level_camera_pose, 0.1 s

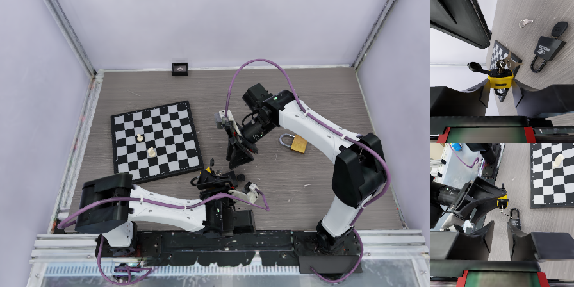R 23 768 379, -76 52 -38, -25 31 92, 32. L -42 814 343, 2 32 95, 33 89 -31, 44. Camera 953, -2 87 49, 100 3 0
R506692345424552462475531592032 L489703336502532595533589469044

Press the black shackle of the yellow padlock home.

R508689348420550467480529593033 L485704336503532595541586470000
